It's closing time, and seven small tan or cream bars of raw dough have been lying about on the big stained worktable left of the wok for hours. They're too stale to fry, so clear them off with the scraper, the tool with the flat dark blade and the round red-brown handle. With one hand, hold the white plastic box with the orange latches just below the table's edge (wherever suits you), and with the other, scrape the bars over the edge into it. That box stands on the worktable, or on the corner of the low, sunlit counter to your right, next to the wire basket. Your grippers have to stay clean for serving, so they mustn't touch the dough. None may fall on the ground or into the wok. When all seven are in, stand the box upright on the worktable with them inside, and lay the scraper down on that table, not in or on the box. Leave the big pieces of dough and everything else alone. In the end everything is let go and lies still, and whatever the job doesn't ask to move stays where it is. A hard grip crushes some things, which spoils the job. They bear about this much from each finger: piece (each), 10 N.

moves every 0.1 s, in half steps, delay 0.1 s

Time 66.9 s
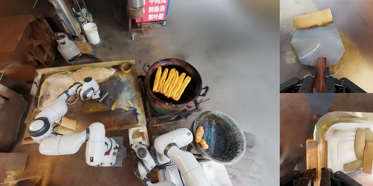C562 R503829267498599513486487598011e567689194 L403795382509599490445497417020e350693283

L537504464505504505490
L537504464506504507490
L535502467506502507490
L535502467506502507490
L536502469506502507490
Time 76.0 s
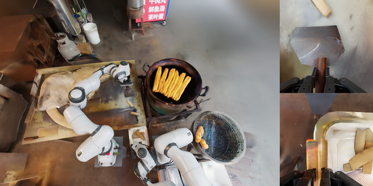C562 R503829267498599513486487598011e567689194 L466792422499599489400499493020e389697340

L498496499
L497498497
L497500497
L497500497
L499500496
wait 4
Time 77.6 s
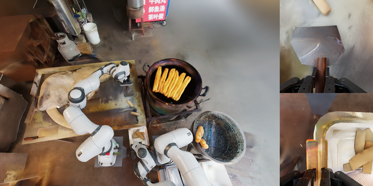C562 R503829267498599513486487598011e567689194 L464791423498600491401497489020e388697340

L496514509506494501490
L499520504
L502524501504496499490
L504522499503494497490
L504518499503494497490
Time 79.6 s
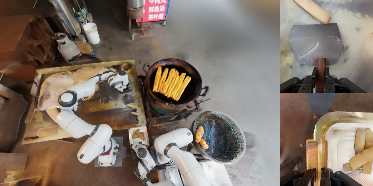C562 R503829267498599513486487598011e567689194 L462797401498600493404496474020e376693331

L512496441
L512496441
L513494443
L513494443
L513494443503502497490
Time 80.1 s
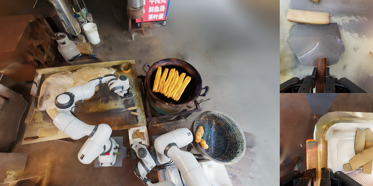C562 R503829267498599513486487598011e567689194 L464797389497600493404496474020e373691327

L515494445
L516492447
L516492447504502499490
L516492447
L516492447
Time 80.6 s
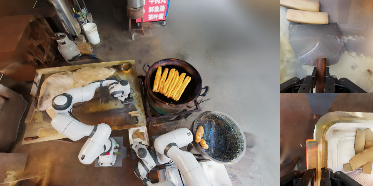C562 R503829267498599513486487598011e567689194 L466797377497600493403496476020e371689324

L516492447503502497490
L516494447
L516494447
L518494446501502498490
L518494446
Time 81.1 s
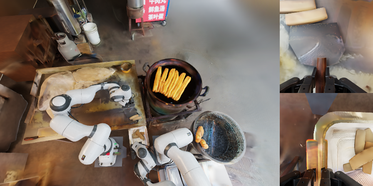C562 R503829267498599513486487598011e567689194 L469797365497600493403496477020e369687322

L520494448
L520494448
L518494448503502497490
L518492448
L516492449
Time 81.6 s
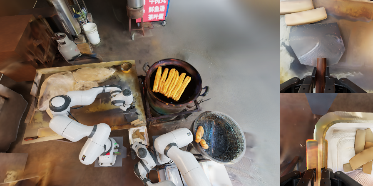C562 R503829267498599513486487598011e567689194 L472797353497600493402495479020e369686321

L517494451
L518494448503502497490
L520494448
L520494448
L521494450501502498490
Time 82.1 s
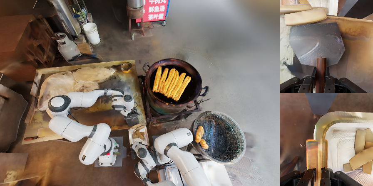C562 R503829267498599513486487598011e567689194 L475797342497600494402496481020e369686320

L521496450
L523496451
L521494460
L521492470
L511462487
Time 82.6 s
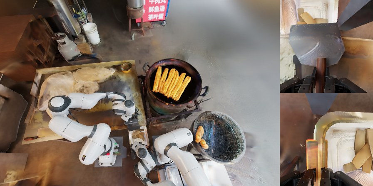C562 R503829267498599513486487598012e567689194 L478796330497600493402496482020e368685320

L502436501503498497490
L469440510501482494490
L433456510496466491490
L402482505490454486490
L397494499487448481490
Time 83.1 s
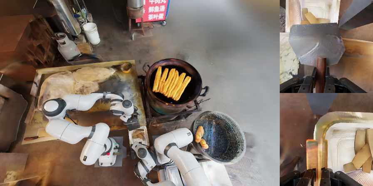C562 R503829267498599513486487598012e567689194 L474789331499600496403499474020e364682311

L431494494487460481490
L437496495489462480490
L442498500490462478490
L464498503491470482490
L452498506493468479490
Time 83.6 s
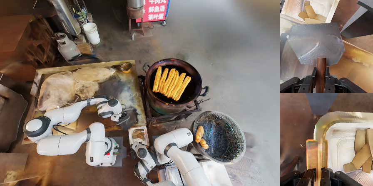C562 R503829267498599513486487598012e567689194 L458789331507600493414503450020e353682283

L442498508492464477490
L457498509493470479490
L446498507492466477490
L442496506492462475490
L458494506495470479490
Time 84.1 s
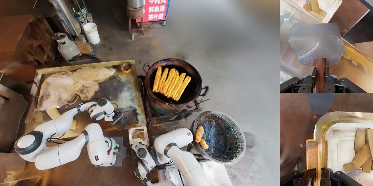C562 R502829267498599513486487598012e567689194 L444789332516598493429507430020e352683259

L449494509494466477490
L441496510494462477490
L457496511497468478490
L444496516496466476490
L434498518496460474490
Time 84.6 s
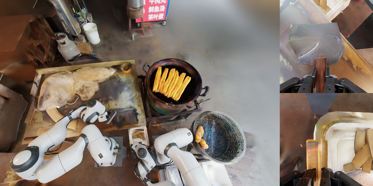C562 R503829267498599513486487598012e567689194 L432790331525597495447509416020e357683239

L447496519497468478490
L435498522499464478490
L429498522498460476490
L446496522499468478490
L434496525501464477490
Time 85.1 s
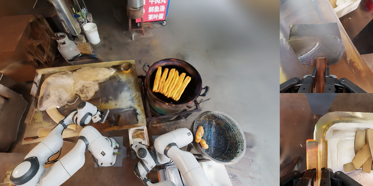C562 R503829267498599513486487598012e567689194 L420790332533594498468509406020e364684227

L430496525501462477490
L445496526503468479490
L443498526503466479490
L449500527503468479490
L451500528503468479490
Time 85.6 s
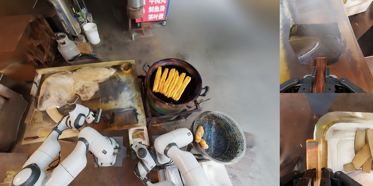C562 R503829267498599513486487598012e567689194 L408791332538592503489508401020e368684220

L462498528503474481490
L476504529506480482490
L491510529507486486490e490542494
L499512529507490486490
L499514531507492488490
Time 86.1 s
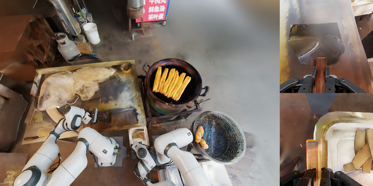C562 R503829267498599513486487598012e567689194 L402793332541591506500506400020e370685218

L496516534508494490490
L495518536508496492490
L495520536508496492490
L495516538509496494490
L495512538509498494490
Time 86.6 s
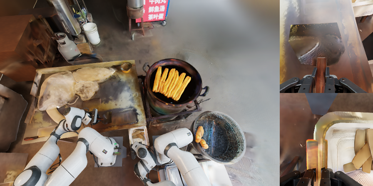C562 R503829267498599513486487598012e567689194 L402796331543590506502506400020e369687218

L495508536509498494490
L496504536509496494490
L496504534509496494490
L496504534509496494490
L497504530507498494490
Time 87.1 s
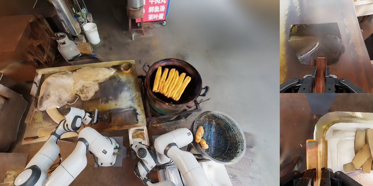C562 R503829267498599513486487598012e567689194 L402797332544590507502507400020e369688218

L499502523505500495490
L499502515
L499500504
L499500496
L498500490
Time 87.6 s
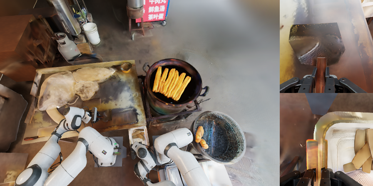C562 R503829267498599513486487598012e567689194 L402797337546588511504510401020e367693219

L497500488
L497500488
L497500488
L497500488
L498498490
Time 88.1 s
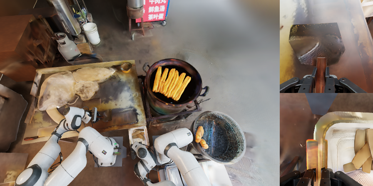C562 R503829267498599513486487598012e567689194 L402797337547588510503510401020e367693219

L498498492
L496498493
L496498493
L499498494
L499498494
L501498496
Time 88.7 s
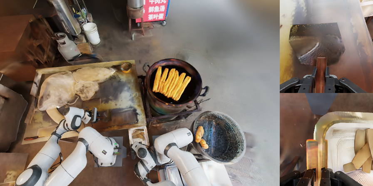C562 R503829267498599513486487598012e567689194 L401797336546588510503510401020e367693219

L503498497
L504498499
hold
hold
hold
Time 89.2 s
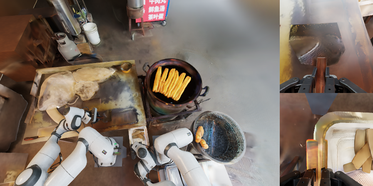C562 R503829267498599513486487598012e567689194 L401797335546589509502509400020e367691219

hold
R490500494 L501506504501498512490
R481500488 L501512504500496525490
R472500480 L503518503499496523490
R465502474 L507522502499496515490
R473502451 L502526501500498508490
R483502430 L497530505
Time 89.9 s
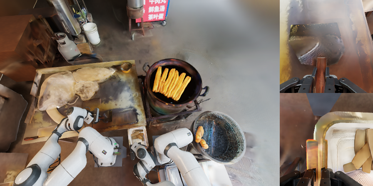C562 R500829265497599512486488598012e567689194 L402799335537592509502509400020e367690220

R495492415 L498528509
R507480402 L499524511
R511450413 L497522513
R513424429501500498490 L495520514
R511402452 L493520514
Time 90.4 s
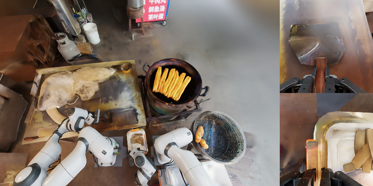C562 R499828253498599513486487598012e568682196 L402801334537593509501509400020e367689220

R512390472 L493518514
R515384486 L494516516
R518386489499502496490 L496516516
R521388486 L496514516500498502524
R520392483497502495490 L497512513500498500524
